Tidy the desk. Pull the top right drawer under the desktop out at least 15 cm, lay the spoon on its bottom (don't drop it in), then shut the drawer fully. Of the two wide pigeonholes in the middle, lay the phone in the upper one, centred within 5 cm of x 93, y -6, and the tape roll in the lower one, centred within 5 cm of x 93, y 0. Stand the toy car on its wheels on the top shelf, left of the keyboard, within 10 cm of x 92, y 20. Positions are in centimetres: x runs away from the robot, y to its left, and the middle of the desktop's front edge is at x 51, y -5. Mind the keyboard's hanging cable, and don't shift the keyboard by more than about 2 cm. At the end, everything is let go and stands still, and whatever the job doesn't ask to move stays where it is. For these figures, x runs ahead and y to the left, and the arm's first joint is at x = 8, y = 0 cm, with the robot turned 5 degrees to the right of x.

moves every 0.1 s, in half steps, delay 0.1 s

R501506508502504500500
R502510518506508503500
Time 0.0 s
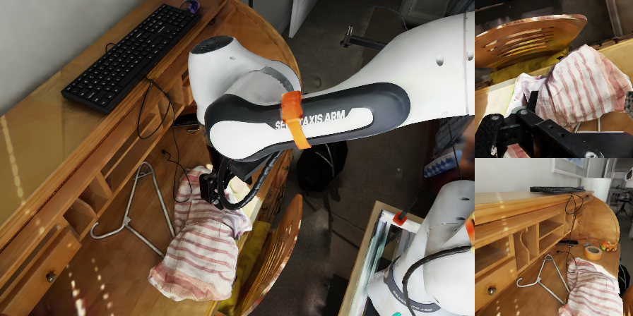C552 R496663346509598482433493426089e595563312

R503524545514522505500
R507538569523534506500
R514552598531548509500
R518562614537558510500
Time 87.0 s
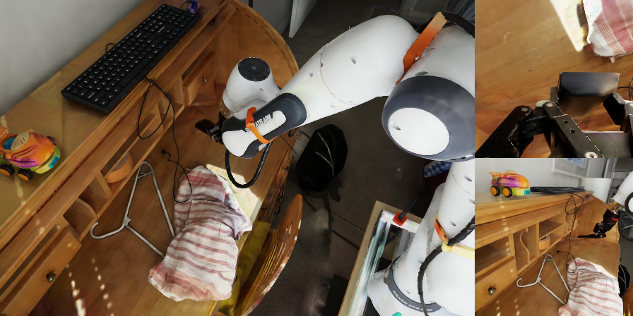C552 R487694419478593530419500441053e568571333

R494458421502516498490
R485448410506522501490
R483456430506514501490
R466446416514518501490
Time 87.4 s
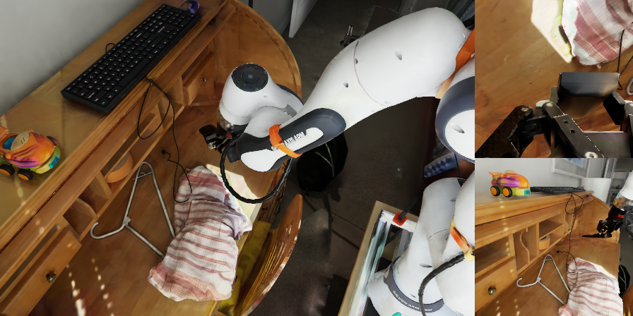C552 R487687406482593532412499453053e578566326

R454438403520520504490
R427440390531518509490
R402442379539514514490
R373462388550504517490
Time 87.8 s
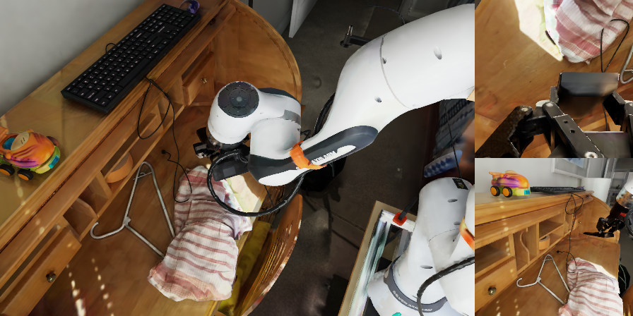C552 R482680392483589542406499465053e584564323

R351480402558496520490
R345494426560490518490
R339504443559488516490
R359510463547488511490
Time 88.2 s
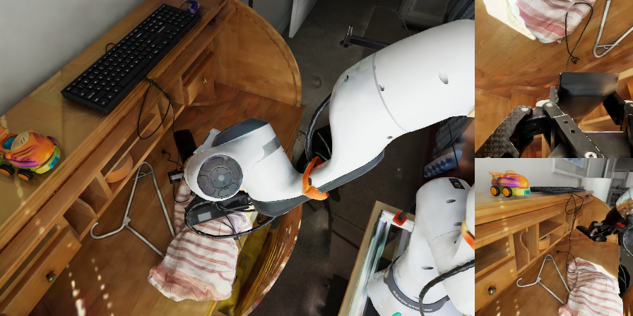C552 R468676376475573563406497466053e581565319

R380510475537488508490
R411508487524490502490
R432502495518492500490
R448496497512492499490
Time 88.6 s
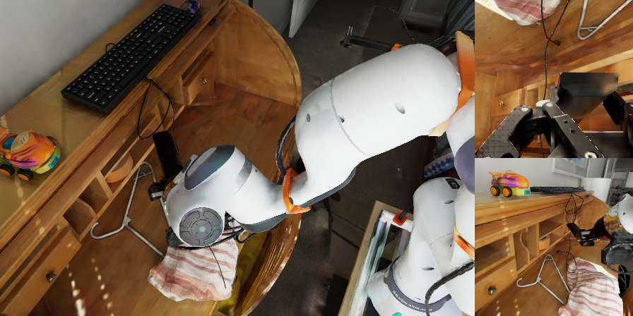C552 R457678372471562573407498464053e570568317

R454494493510492499490
R457496491510492499490
R459498492510492497490
R465500492508492497490
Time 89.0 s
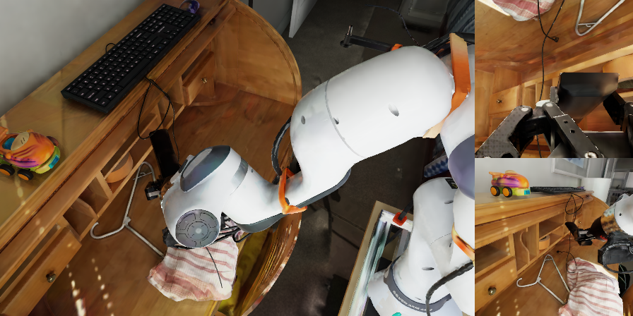C552 R455677373470561573407498463053e568568317

R473504493506494497490
R484504496
R494502501
hold
